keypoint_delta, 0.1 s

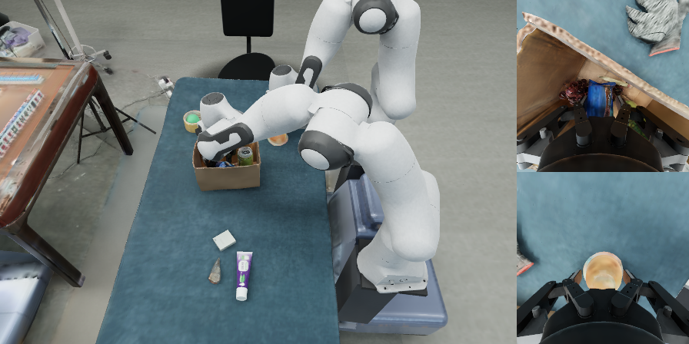R 83 1078 1037, 0 100 0, 96 0 27, 85. L -141 1020 817, 0 100 0, 80 0 59, 55. Camera 1101, 0 79 61, 100 0 0

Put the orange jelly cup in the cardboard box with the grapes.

R503500499496501499505500501 L501499500469500474534500522
